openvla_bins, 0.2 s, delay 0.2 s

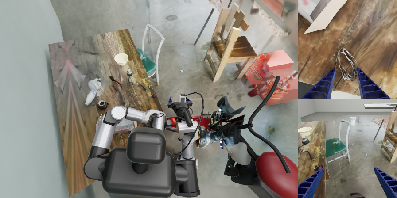R 210 -12 1185, -9 -68 73, 100 -7 6, 103. L 0 243 1231, -26 34 90, 62 -66 43, 45. Camera 1185, 2 -53 -85

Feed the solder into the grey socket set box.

128 128 128 128 128 128 255 123 117 129 128 122 102 74
